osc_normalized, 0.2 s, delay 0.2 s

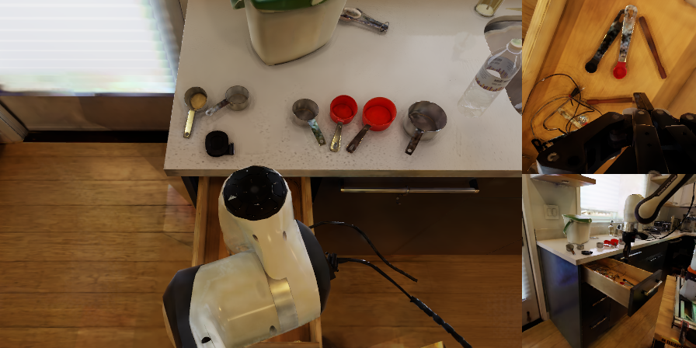R 375 79 11, 0 1 -100, -20 98 1, 0. Camera 224 104 691, 44 -11 -89, -24 -97 0

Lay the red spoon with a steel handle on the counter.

[-0.041, -0.003, -0.080, -0.010, 0.003, -0.079, 0.34]
